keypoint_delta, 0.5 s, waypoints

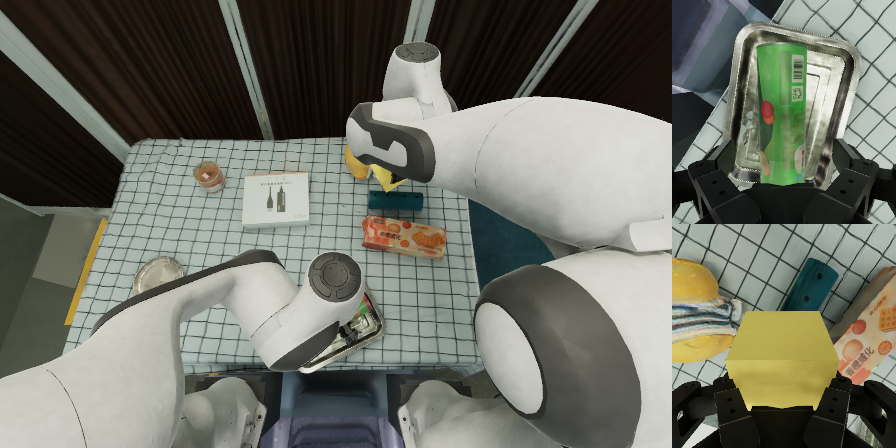R 128 656 447, 0 100 0, 44 0 -90, 57. L -14 707 89, -3 100 -2, -59 0 81, 85. Camera 841, -1 91 41, 100 1 0

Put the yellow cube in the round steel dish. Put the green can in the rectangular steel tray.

R500500500518500464482500536 L382477620463499453545500546
